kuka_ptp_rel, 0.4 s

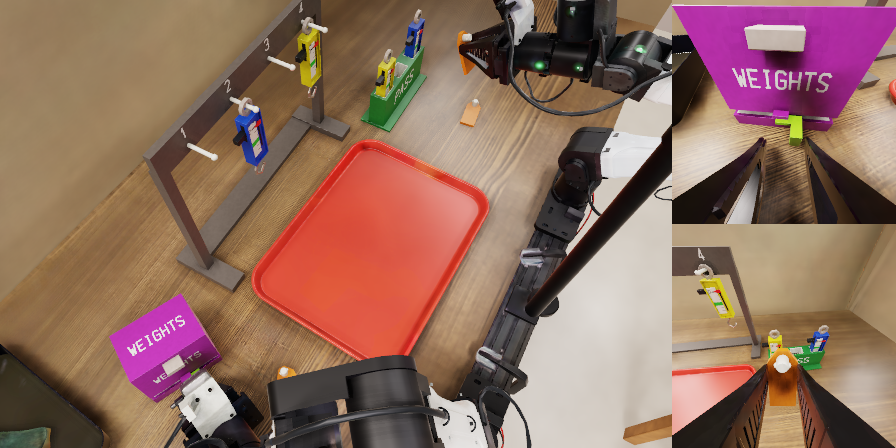R joints -5 29 28 -19 2 0, 263 -277 247, 93 -12 -34, -12 -99 1, 29. L joints 39 117 35 39 48 35, 366 383 22, 85 -28 -45, -30 -95 2, 39. Camera 110 415 794, 26 -44 -86, -86 -51 0

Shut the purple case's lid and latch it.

R: GRIP(18.6)
L: PTP_REL {A1 1.72, A2 -2.49, A3 -1.01, A4 -2.45, A5 1.40, A6 2.04}
L: GRIP(39.8)
